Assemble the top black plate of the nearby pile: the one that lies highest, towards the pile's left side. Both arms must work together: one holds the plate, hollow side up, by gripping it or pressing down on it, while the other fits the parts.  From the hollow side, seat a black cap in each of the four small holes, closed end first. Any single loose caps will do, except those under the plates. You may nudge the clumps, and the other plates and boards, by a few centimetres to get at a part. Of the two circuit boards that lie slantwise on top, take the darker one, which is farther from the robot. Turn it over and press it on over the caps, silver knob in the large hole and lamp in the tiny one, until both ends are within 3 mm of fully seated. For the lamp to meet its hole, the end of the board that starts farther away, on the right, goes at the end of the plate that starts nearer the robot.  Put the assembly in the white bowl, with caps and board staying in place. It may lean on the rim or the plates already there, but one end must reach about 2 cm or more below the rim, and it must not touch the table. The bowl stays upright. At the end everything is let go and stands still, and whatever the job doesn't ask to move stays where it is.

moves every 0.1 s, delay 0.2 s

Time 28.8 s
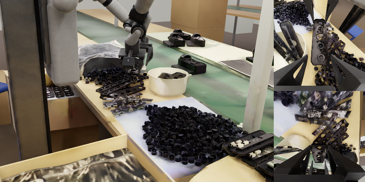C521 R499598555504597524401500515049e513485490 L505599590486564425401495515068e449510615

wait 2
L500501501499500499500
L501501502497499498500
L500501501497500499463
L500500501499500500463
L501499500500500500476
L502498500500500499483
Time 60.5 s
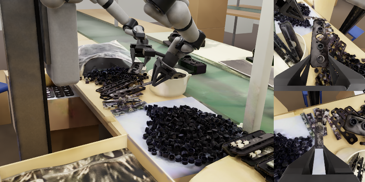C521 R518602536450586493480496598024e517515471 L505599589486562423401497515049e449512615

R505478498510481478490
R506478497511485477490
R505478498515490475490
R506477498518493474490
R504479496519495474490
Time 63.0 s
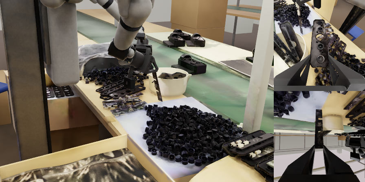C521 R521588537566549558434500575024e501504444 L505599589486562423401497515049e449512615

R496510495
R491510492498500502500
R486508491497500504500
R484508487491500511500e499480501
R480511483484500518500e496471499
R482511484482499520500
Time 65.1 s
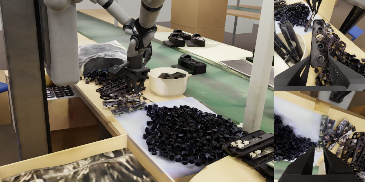C521 R501606519501600500434501575025e508496455 L505599589486562423401497515049e449512615

R497501499
R498501499
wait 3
R499495501503500497490
R500490501507499493490
R500479501512498487490
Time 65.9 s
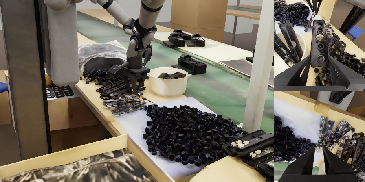C521 R500606518501600500434501575025e507495454 L505599589486562423401497515049e449512615

R503472500516498484490
R503469504517497483490
R504471506517495484490
R501475514515489489490
R500479519512484492490
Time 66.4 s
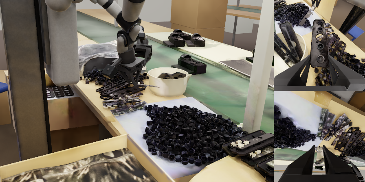C521 R500596519523595522429500571024e499488445 L505599589486562423401497515049e449512615

R498482525510480494490
R494484529509477496490
R493487533508476498490
R495489535507476498490
R501490545505480497490
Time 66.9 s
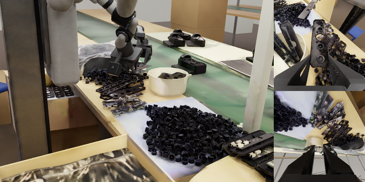C521 R498588530521586547411497546024e496485444 L505599589486562423401497515049e449512615

R501491554504483498490
R499495550503488499490
R496503538502491501490e521510534
R497511521500496501490e514510524
R499514513
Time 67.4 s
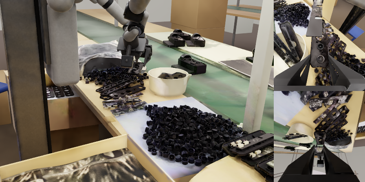C521 R499584551509582557402498518024e507489456 L505599589486562423401497515049e449512615

R499508506
R500503503
R501498503
R502497503
R502497503
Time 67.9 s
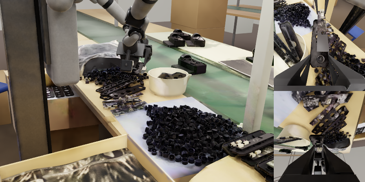C521 R498590555506583556401496516024e511492463 L505599589486562423401497515049e449512615

R502497503
R502498502
R501498501
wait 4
R501502502
R503504505499500500490
R503506506498499501490
R501507505497499501490
R497506501497500501490
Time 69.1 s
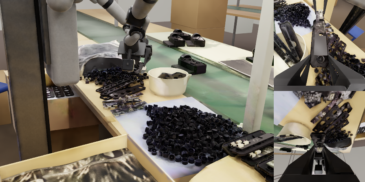C521 R500589557508582557401498516024e512493464 L505599589486562423401497515049e449512615

R496503500
R498502498
R497502498
R497503498
R498502499
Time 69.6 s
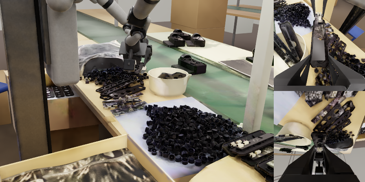C521 R500590558508583555401498516024e513494466 L505599589486562423401497515049e449512615

R498501499
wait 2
R499503498
R497506497
R498505499
R500503499
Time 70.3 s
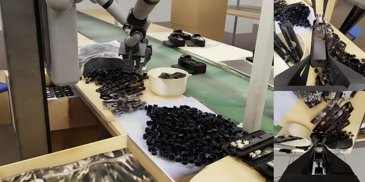C521 R499591558507583555401498516024e513494466 L505599589486562423401497515049e449512615

hold
hold
hold
hold
hold
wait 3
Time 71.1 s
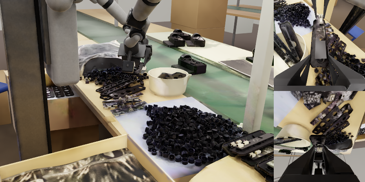C521 R499592557507584554401498516024e513495466 L505599589486562423401497515049e449512615

R500504499
R500508499
R499510499499499500490
R499510499498499501490
R499510499
R499510499498500501490
R499507498
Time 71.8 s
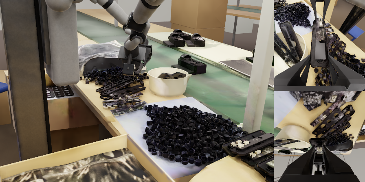C521 R499595558507584554401498515024e513497467 L505600589486562423401497515049e449512615

R499504498
R500502498
R500502498
R500502498
R500502498
R500502498
R500502498
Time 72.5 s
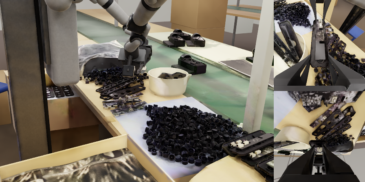C521 R499597558506584554401498515024e514498468 L505600589486562423401496515049e449513615

R501501499
hold
R500501499500500500514
R500501499500500500511
R500500499500500500508
R498499501
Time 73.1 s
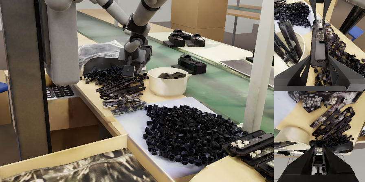C521 R499597557506585553401498515030e514498468 L504600589486562423401496515049e449513615

R498499501
R498499501
R499489501
R499480501
R500474493501500500517
R503474485501501499518
R503477465501501500511
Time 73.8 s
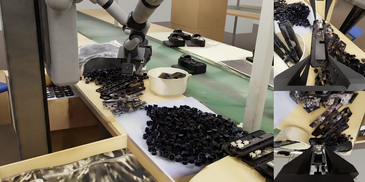C521 R498594557506585553401497515037e512495466 L504600589486562423401497515049e449513615

R501480450
R505483447 L500491499501495502490
R507482455 L500482499502491503490
R505485471 L504475502503483505490
R503489481 L506476507505478507490
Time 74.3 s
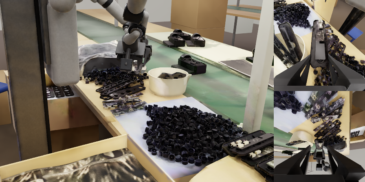C521 R498585536505585552401497515050e501483451 L504598587486562422401494513049e448510615

R502492494 L507479504505473509490
R500495500 L510482502506469510490
R500496503 L510485503506467511490
R500496504 L510487504506467511490
R500496504 L509489503506467511490
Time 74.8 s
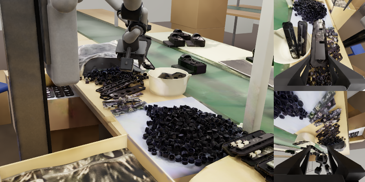C521 R499582528506585552401497516050e493478444 L507589587509567427407479470049e439493618

R500497503 L508491502506468511490
R500497503 L508492502506468512490
R500498502 L508493502506468512490
L508493502506468512490e498499501
L510491501506469511490e501502502
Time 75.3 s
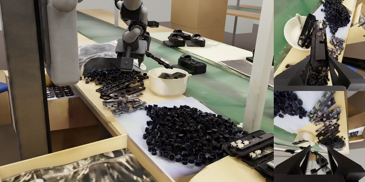C521 R498582529506585553401497516050e493478444 L511584587530579446446468423049e434484617

L507494501505473510490
L501499500504477510490
L501500498502484507490
L504498496501490504490
L501501499501495502490
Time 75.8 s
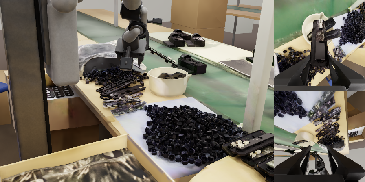C521 R498582529506585553401497516050e492478444 L514580588536588470494471405049e434483617

hold
hold
hold
L499502501
hold
hold
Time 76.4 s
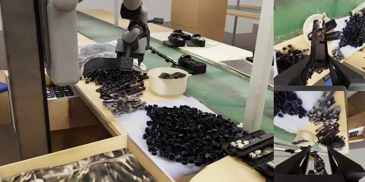C521 R498582529506585553401497516050e492478444 L515580588536589473500471404049e436484616

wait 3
L500511501
L500523502500500499490
L501532502
L500534503500500499490
L503530502
L505526502e514512497
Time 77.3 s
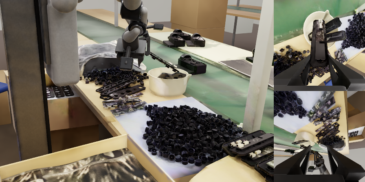C521 R498582529506585553401497516050e492478444 L516588588537589474501471404049e438488617

L507521503e514508495
L506518501
L506509500
L501504499
hold
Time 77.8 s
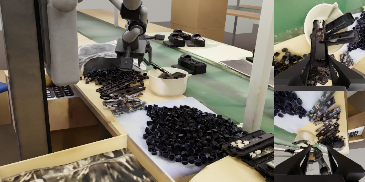C521 R498582529506585553401497516050e492478444 L518599590537589474502471404049e444494616

hold
hold
L500501501500501499521
L500501501500501500521
L500500501500500500518
hold
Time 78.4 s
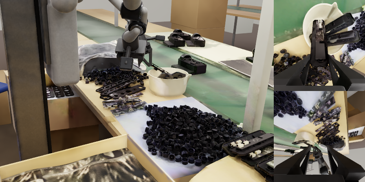C521 R498582529506585553401497516050e492478444 L518600589538589473501471404058e444495616

hold
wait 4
L496492502
L493485505
L490476508
L488471511
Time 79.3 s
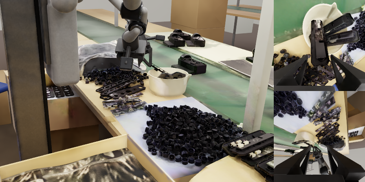C521 R498582529506585553401497516050e492478444 L518599589538589473500471404068e443494616

L488467509
L490464508
L493470506
L495478504
L496490500
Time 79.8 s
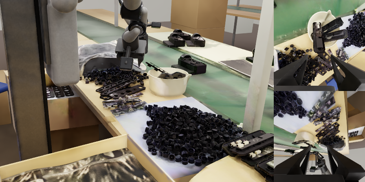C521 R498582529506585553401497516050e492478444 L513584593538589474500472404068e435484616

L497496499
L498499498
L498499499
L498500499
L498500499
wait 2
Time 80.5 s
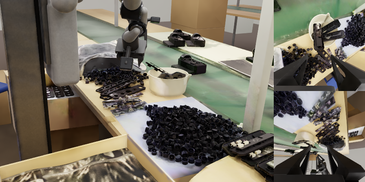C521 R498582529506585553401497516050e492478444 L512580594538589474500471404068e432481616

hold
hold
hold
hold
hold
